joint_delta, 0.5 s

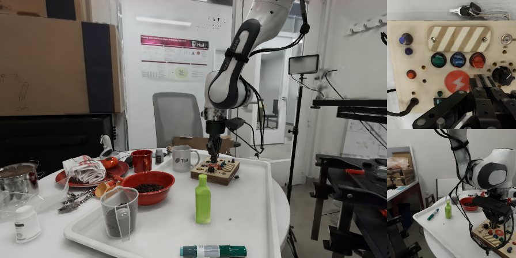R joints -24 44 2 -115 -5 159 -16, 545 -207 65, -1 0 -100, 4 100 0, 0. Camera 335 482 322, 40 -90 -18, -92 -40 1

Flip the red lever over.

R498500497481502520502500
